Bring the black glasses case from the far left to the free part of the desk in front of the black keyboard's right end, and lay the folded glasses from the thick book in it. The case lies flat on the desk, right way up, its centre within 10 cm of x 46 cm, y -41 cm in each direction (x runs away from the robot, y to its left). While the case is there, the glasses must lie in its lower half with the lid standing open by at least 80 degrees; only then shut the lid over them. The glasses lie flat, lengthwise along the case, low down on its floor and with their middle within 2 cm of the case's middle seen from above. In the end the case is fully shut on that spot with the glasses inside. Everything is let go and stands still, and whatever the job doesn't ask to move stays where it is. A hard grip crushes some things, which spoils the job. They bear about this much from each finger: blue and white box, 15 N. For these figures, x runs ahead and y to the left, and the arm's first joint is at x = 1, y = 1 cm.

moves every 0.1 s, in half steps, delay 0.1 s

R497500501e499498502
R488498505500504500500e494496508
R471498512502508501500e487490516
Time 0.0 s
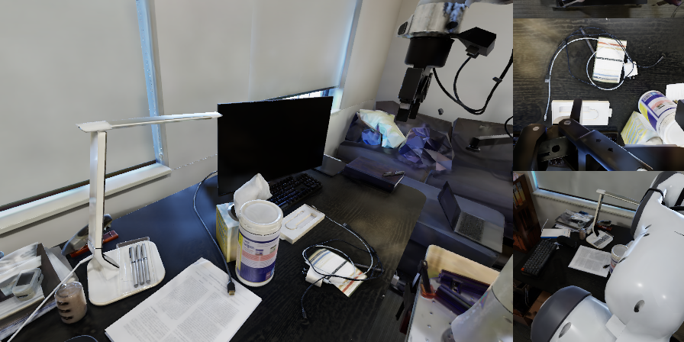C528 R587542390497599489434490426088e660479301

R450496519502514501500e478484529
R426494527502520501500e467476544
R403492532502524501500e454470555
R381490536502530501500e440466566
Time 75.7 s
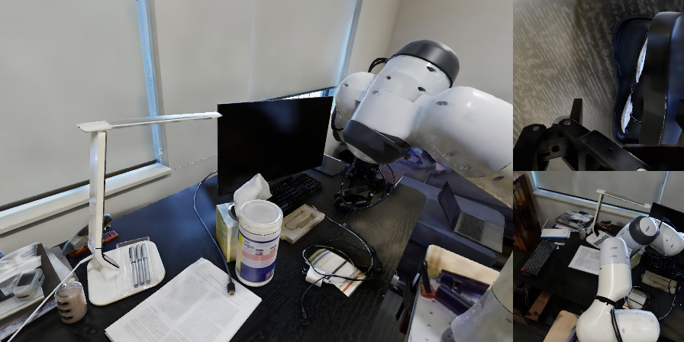C528 R613637461501600497457503590088e564525363

R515494479506498501500
R508450493506496501500
R501408507506496501500
R499382511505496503500
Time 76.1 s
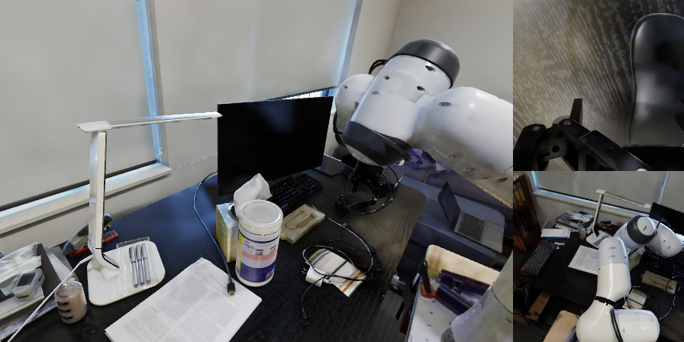C528 R615638458501600498457502590088e563525362

R496376504
R495376502
R497416496
R499454493
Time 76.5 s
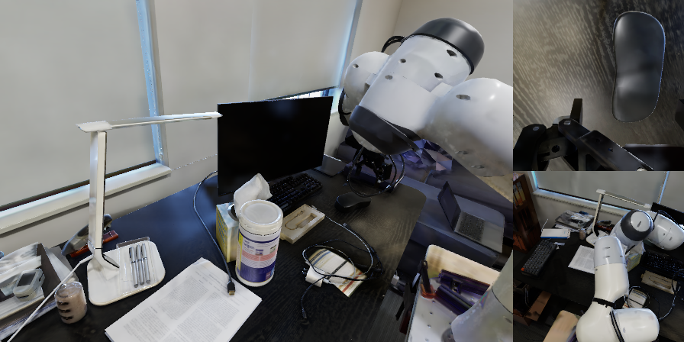C528 R614619461501600501455500589088e564518357

R500484491
R503498490
R505500491
R504500493
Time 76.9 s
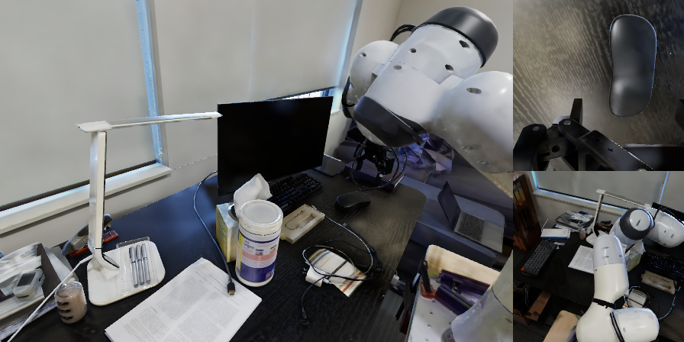C528 R614615461499600501455499589088e565515356

R501500494
R500500496
hold
hold
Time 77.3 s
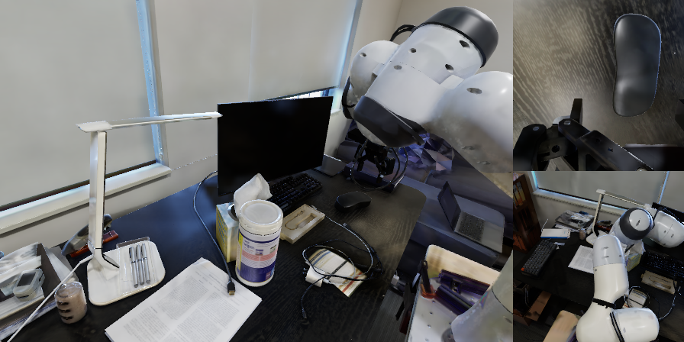C528 R614615460500600500455500589088e565515356

hold
hold
hold
hold
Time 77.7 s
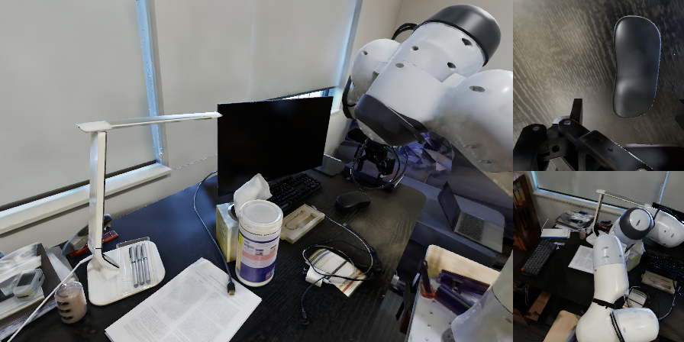C528 R614615460500600500455500590088e565514356

hold
hold
hold
hold
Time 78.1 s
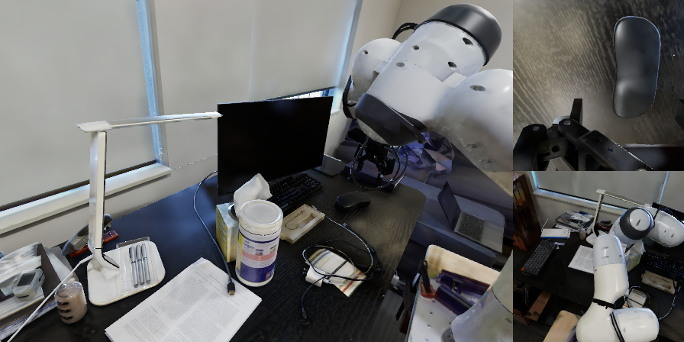C528 R614615460499600500455500590088e565514356

hold
hold
hold
hold
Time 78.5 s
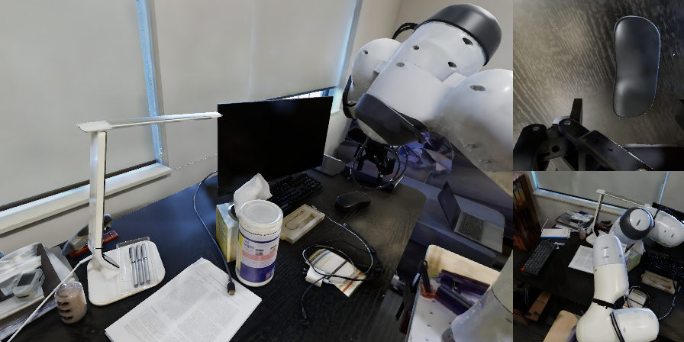C528 R614615460499600500455500590088e565514356

hold
hold
hold
hold
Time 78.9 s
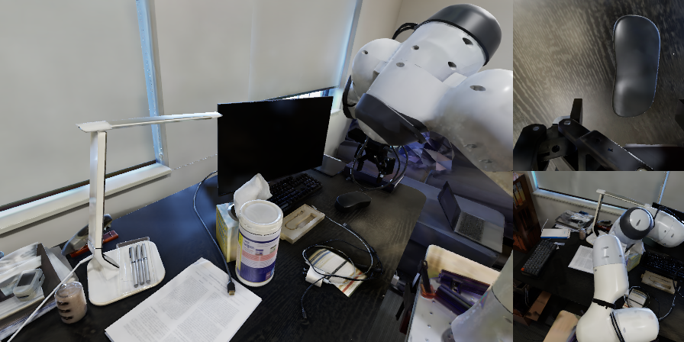C528 R614615460500600500455500590088e565514356

done
